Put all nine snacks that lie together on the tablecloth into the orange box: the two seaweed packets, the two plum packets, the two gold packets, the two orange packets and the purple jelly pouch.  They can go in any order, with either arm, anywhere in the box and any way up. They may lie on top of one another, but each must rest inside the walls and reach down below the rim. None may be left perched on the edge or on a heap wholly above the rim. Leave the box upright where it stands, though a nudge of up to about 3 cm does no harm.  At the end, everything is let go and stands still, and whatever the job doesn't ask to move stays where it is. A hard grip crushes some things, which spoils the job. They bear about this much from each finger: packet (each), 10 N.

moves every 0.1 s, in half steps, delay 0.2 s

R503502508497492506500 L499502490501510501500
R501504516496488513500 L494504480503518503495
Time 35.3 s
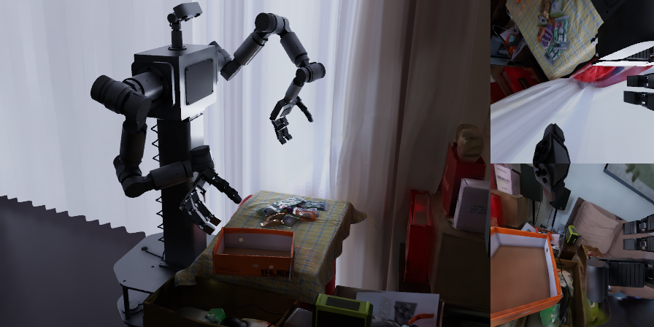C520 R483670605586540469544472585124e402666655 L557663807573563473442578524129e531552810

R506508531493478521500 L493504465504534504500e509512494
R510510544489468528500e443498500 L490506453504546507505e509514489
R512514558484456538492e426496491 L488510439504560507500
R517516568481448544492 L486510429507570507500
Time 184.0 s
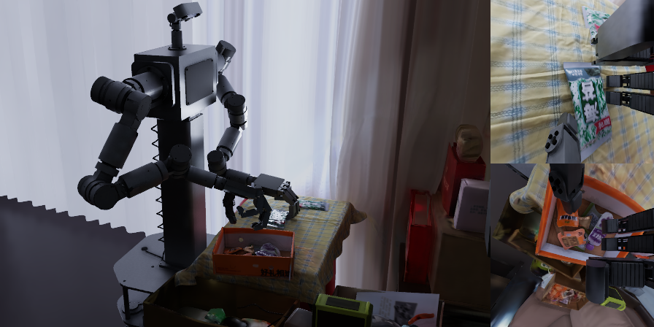C520 R497694635487597480410497543049e393653600 L529720707496599487600505505071e491644780

hold
hold
L500496500500500500512
L500494500500500500512
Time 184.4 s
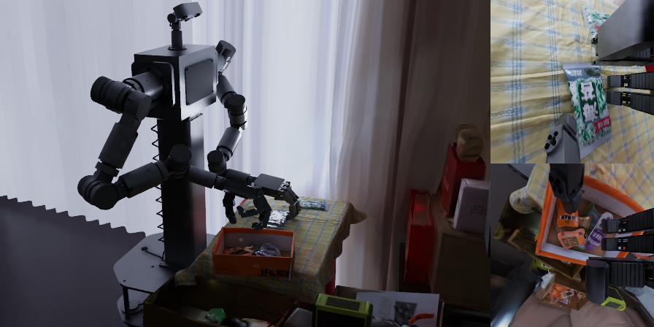C520 R497694635487597480410497543049e393653600 L529720707496599487600505505072e491644780

L501480501500500500506
L501466504
R507498518501502499505 L513438516e568472509
R513498535503504497505 L518420527e586458510
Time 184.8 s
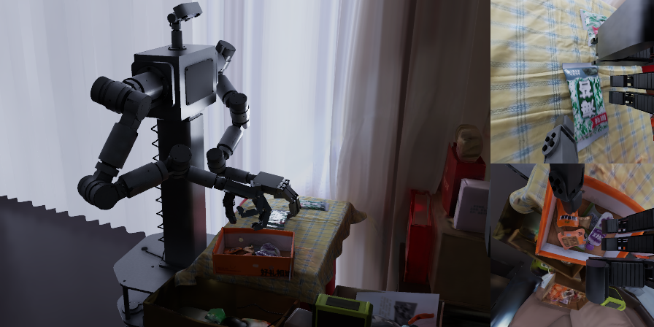C520 R497694635487597480410497543050e394655603 L528714708496599487600505504082e500640781

R522496565507508496514 L539418554504504501506
R532492586509512494513 L551426577511512503506
R542492613511514492522 L565428594511514503509
R548492627513516490517 L565430599511514503507e607382551
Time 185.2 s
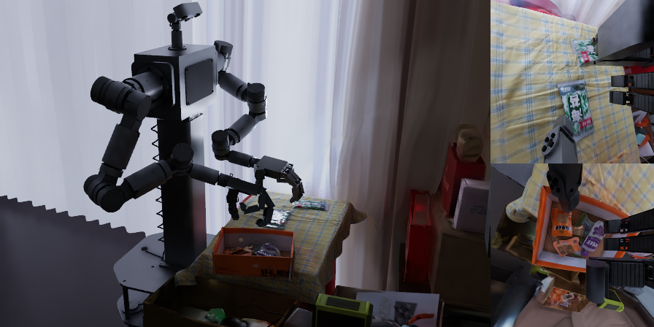C520 R502693647489598484412498547063e396661617 L534700718494599492600506500087e516629785

R549500635513518490516 L559438591510512501507e580380539
R549508635511518489510 L552446578510510501505
R548518630511518489505 L537462554507506501500
R548526627510516490500 L525474537504504501500e520440514
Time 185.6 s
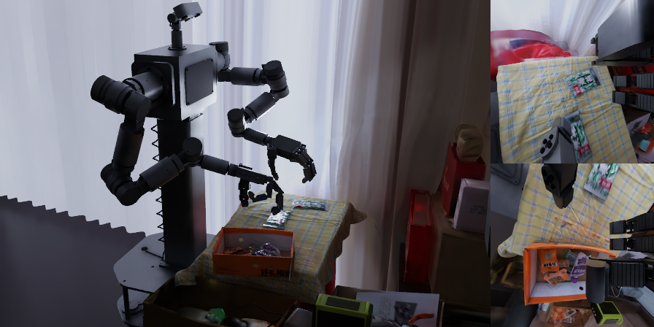C520 R513695679496600495419500559086e402665652 L547687739491600501599509491096e535608795

R542526610509514492500e529460620 L511488517e504456493
R538522595507512493500e536460593 L506494506
R527516567504510496500
R518508544501506496500
